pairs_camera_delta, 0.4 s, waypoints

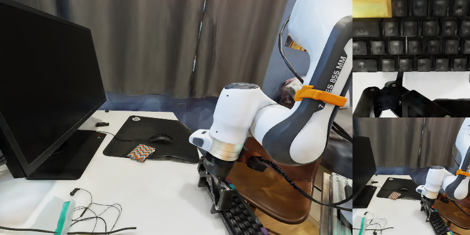R 92 245 469, -16 92 35, 25 39 -89, 88. Camera 398, 12 -92 -36

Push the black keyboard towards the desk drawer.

position x=+6 y=+0 z=+4 rotation rx=+0.1 ry=-0.3 rz=-1.2
